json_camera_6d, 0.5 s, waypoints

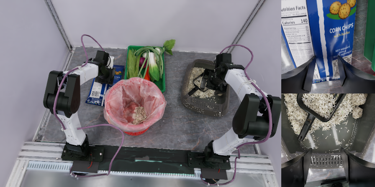R 371 -19 882, 10 17 98, 96 24 -14, 67. L -199 -66 967, 6 7 100, 98 18 -8, 51. Camera 848, 2 -52 -85
{"right": {"position": [0.371, -0.019, 0.882], "rotation": [0.260, -0.955, 0.140, 0.961, 0.241, -0.138], "gripper": 0.067}, "left": {"position": [-0.199, -0.066, 0.967], "rotation": [0.183, -0.982, 0.057, 0.981, 0.178, -0.075], "gripper": 0.051}}

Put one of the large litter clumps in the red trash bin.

{"right": {"position": [0.363, 0.030, 0.925], "rotation": [0.280, -0.856, 0.435, 0.960, 0.246, -0.133], "gripper": 0.067}, "left": {"position": [-0.245, -0.104, 1.001], "rotation": [0.088, -0.995, 0.043, 0.996, 0.087, -0.030], "gripper": 0.050}}
